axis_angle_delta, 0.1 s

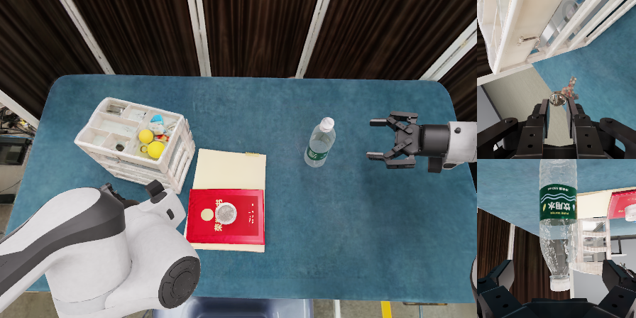R 545 -359 194, 23 88 -40, -96 27 3, 85. L 384 248 243, 48 62 -62, -59 -30 -75, 17. Camera 243 -28 859, 35 0 -94, -1 -100 0

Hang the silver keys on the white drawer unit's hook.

right position: 0.0 0.0 0.0
left position: 1.2 2.5 0.5; rotation: 0.70 0.08 -0.71 6.6; gripper: 0.0
